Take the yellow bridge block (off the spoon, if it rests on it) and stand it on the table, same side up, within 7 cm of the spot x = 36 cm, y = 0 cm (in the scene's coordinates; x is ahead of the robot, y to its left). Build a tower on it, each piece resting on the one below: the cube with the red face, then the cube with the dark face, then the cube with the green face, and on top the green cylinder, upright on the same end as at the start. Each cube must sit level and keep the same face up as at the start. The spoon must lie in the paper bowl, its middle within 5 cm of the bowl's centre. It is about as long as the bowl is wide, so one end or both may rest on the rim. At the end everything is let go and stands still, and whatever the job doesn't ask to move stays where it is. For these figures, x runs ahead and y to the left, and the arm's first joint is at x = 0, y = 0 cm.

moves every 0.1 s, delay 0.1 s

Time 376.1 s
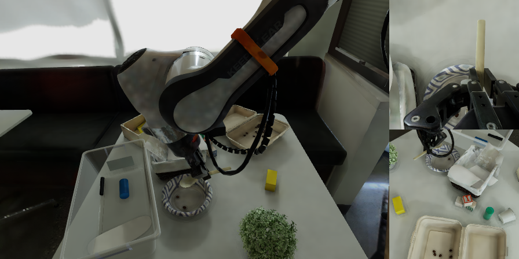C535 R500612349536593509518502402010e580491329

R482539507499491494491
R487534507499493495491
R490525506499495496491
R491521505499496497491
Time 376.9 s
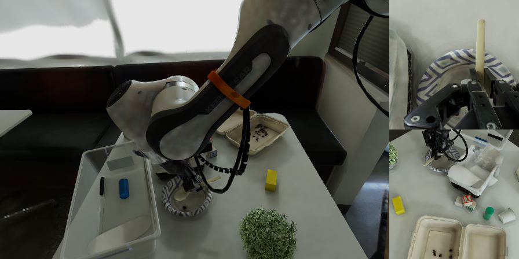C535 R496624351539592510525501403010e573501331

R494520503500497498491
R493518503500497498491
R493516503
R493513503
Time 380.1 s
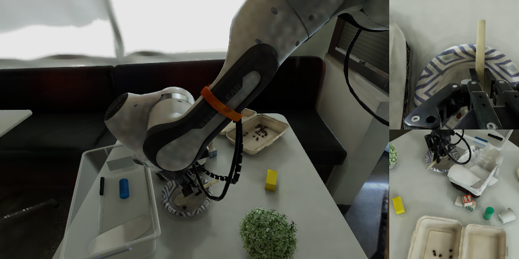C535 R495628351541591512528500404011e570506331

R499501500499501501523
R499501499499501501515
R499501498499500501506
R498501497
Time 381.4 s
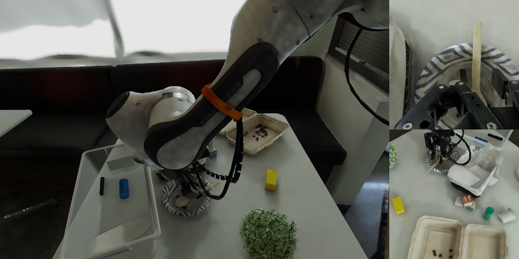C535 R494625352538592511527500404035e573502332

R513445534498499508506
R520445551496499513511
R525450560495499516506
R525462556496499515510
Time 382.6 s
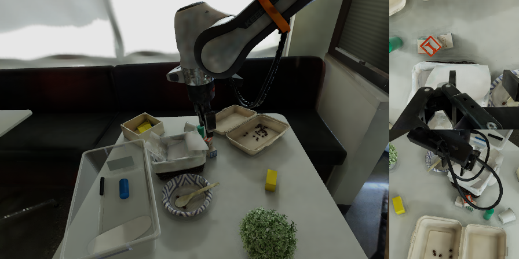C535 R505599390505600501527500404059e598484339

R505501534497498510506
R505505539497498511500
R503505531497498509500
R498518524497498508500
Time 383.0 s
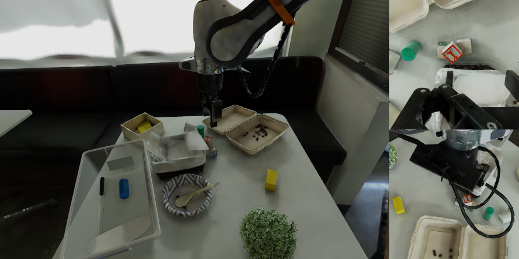C535 R509599401495600499527501404065e602484342

R492527516497498507500
R489534511497498506500
R488534510497498506500
R489528510497498505500
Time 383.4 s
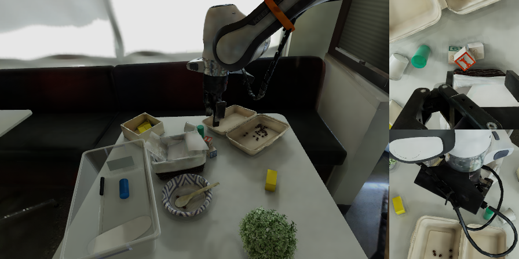C535 R509607405489599498528501404065e603487346

R490523508498498503500
R490519506499498502500
R489516505
R489515505
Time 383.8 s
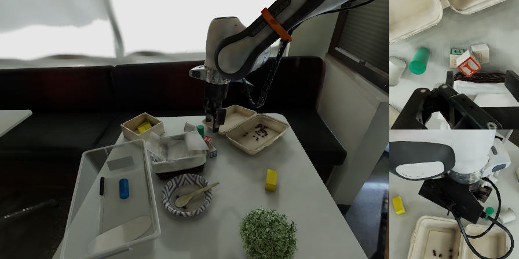C535 R509611406487599496528500404065e603489349

R489515505
R490515505
R490516505
R490514506
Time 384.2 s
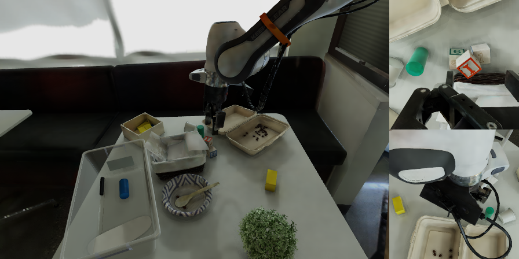C535 R508614405486599495528499404065e602491350

R491511507
R491509507
R492507508
R492507508
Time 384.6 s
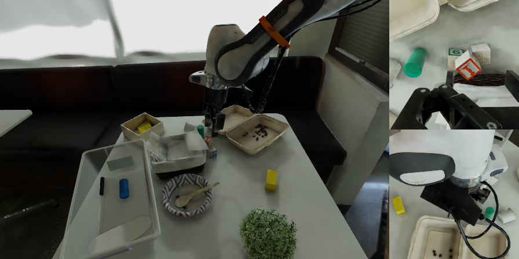C535 R508614405486599495528499404065e602492351

R492507508
R493507507
R495506505
R497503504
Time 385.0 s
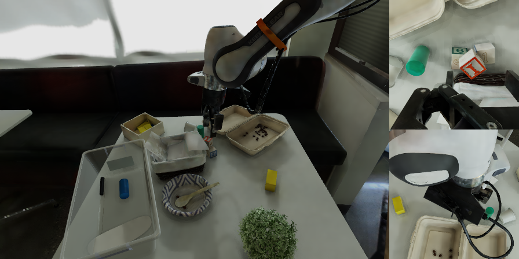C535 R506616406486599496529500404065e601493351

R499501502
R501499501
R502498499
R503498498
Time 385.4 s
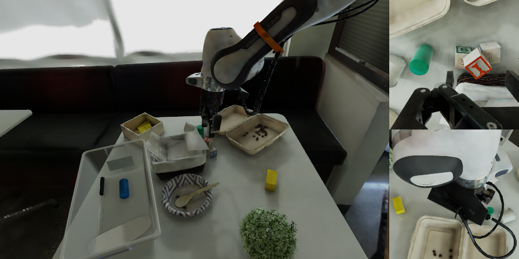C535 R505617407486599496529501404065e600494352

R503498498
R503498498
R503498498
R502498498
R502498499
R502497499
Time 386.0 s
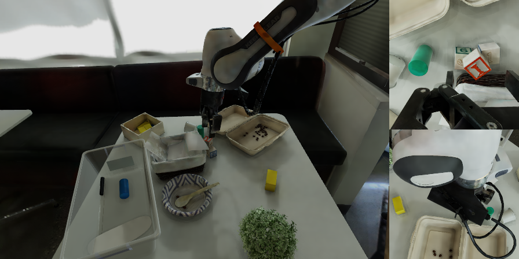C535 R506617407487599496530500404065e600494352

R501497499
R501497499
R501498499
hold
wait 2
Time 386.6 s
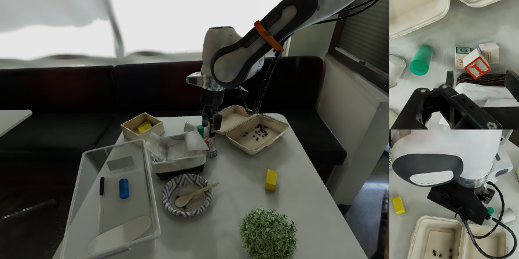C535 R506616407487599496530500404065e600494352

R501501498
R498509499
R495517499499499500500
R494517500
R493521501
R492523503
R492523504501499501500
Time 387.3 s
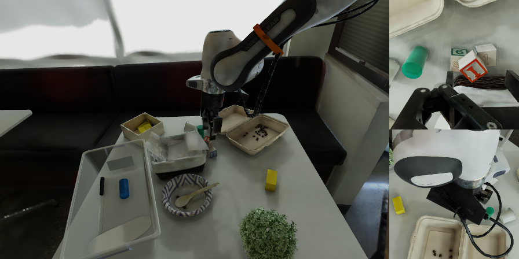C535 R507620405488599494531498405065e599495353

R491519506
R489517507
R489516508
R489517509502500502500
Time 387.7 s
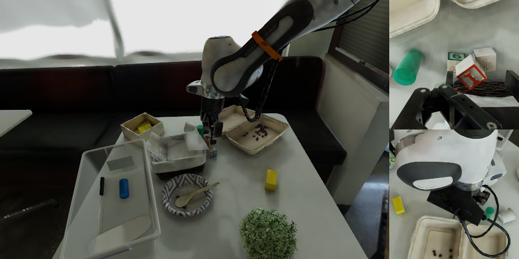C535 R507623404489599494531498405065e598496353

R489515509
R491514507
R493511504501500503500
R493510505501501503500
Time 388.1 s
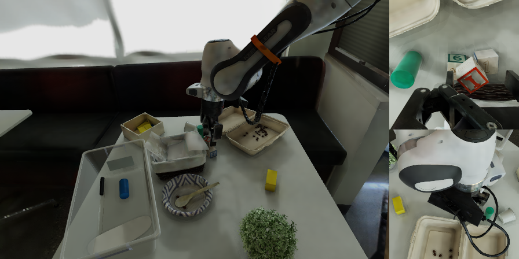C535 R506625404489599494532498405065e598497354

R494509505
R494508505
R494508505
R494508504
R494508504
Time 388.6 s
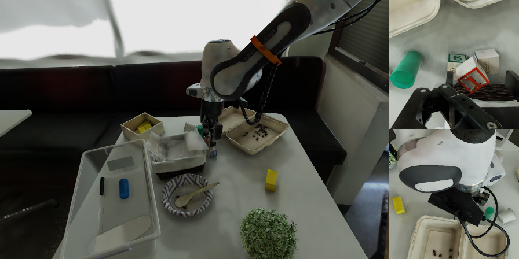C535 R506625405488599495531499405065e598498354

R495508504
R497506503
R497503502
R498500502
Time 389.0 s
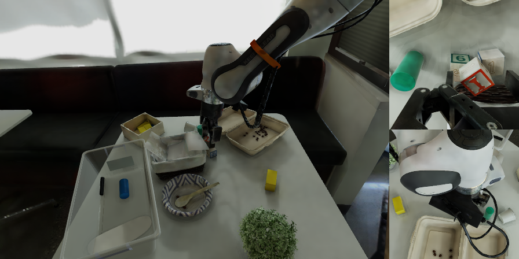C535 R505627405486599495531499405065e598499355

R498498502
R498498502
R499498501
hold
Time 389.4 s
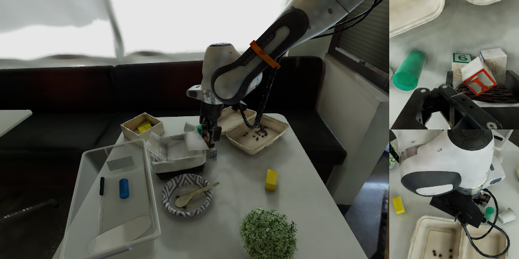C535 R505627406486599496531500405065e597499355

hold
hold
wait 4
R501500499500500499460
R501500499500500499460
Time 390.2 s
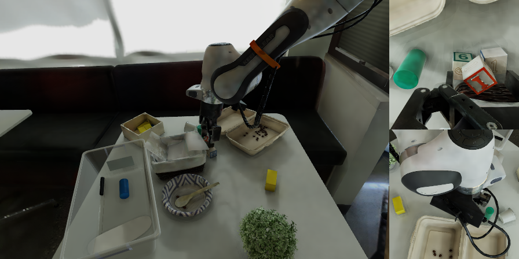C535 R505627406486599496531500405057e597499355

R500500500500500499460
R500500500500500500460
R500500501500500500460
R501501500500500500460
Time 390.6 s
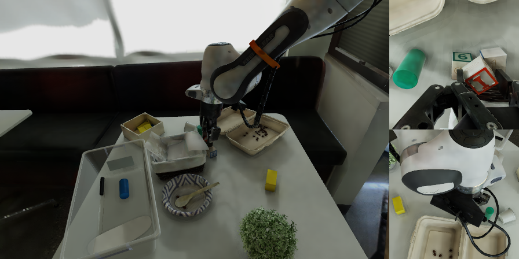C535 R505627405487599495531500405042e597499355

R501501500500500500460
R501500500500500500460
R501500500
R500500500
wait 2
R505486499
R509472498
R519466489500499500490
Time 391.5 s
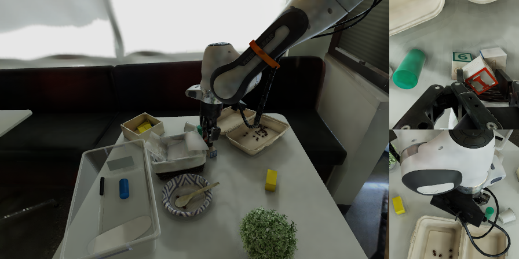C535 R505625406487599496531500405042e599497354

R529463478500498500490
R533467471499497500490
R540475462499496500490
R543481458499495501490
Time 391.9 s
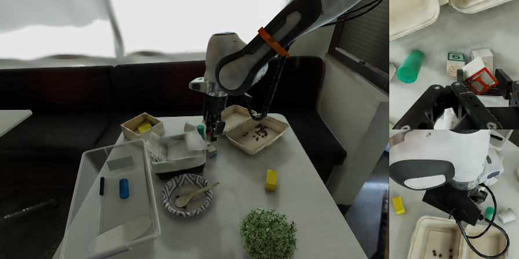C535 R511618403488599496532500405042e602491350

R543486457499495501490
R544489457500495502490
R544491458500494502490
R545491457501494502490
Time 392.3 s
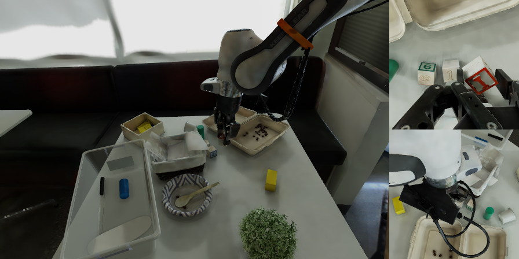C535 R521617392489599494536498407042e608483345

R534491468501496502490
R535492468502496502490
R536494467502496502490
R540496463502495502490
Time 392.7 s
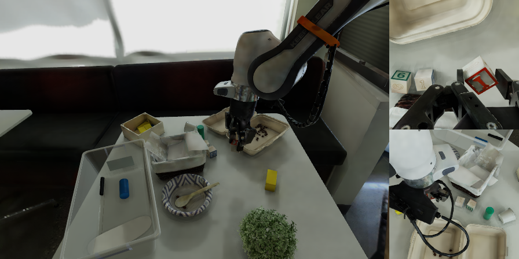C535 R530617384489599493539498408042e612478338

R533495472502496502490
R534496472502496502490
R536498471502496502490
R540500467502495502490
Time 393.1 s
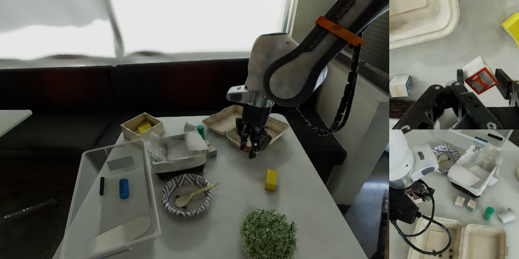C535 R537618375488599491543497410042e615474333

R533499475503496501490
R533502478504497501490
R530504481504498501490
R528506481504498501490
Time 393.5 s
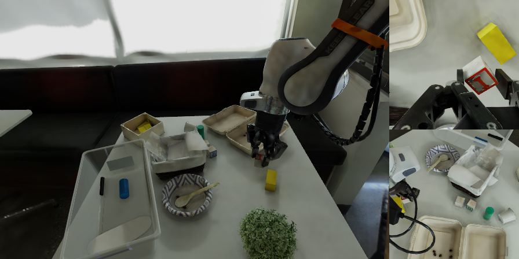C535 R546620367488599491545497411042e617471328

R527506483503498501490
R523504486503498500490
R518501492503498500490
R514502497504499501490
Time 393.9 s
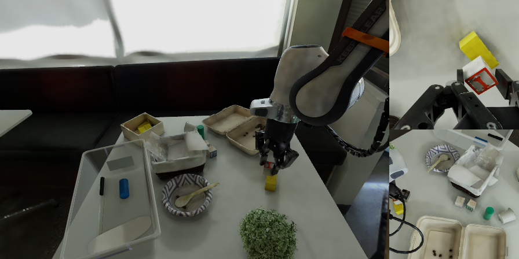C535 R550623362488599490546497411042e617470326

R510503500504499501490
R509505501503499501490
R508507501503499501490
R507509501503499501490
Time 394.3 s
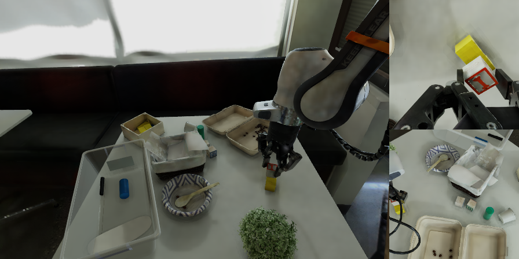C535 R552624363488599492547498412042e617471327

R505511499
R503509498
R502506498
R502503498
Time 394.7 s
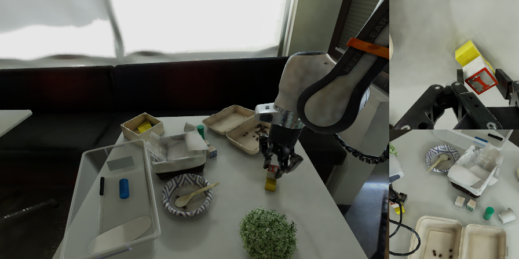C535 R552626363488599492547498412042e617471328

R502502499
R502501500
R502501500
R502501499
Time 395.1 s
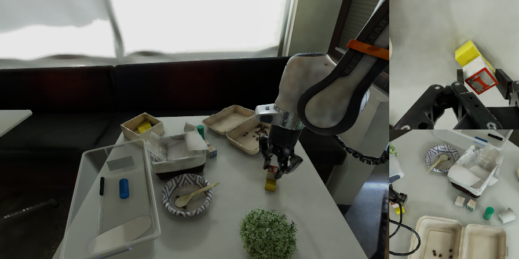C535 R552626363488599493547499412042e616471329

R502501499
hold
hold
hold
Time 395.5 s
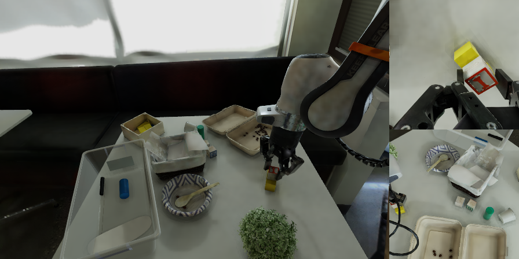C535 R552626362487599494547500412042e616471329

hold
hold
R500499500500500500527
R500499500500500500527
R500499500500500500527
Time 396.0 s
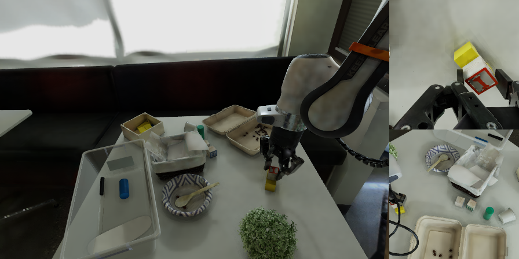C535 R552626362487599494547500412048e616471329

R500499500500500500520
R500499500500500500511
hold
hold
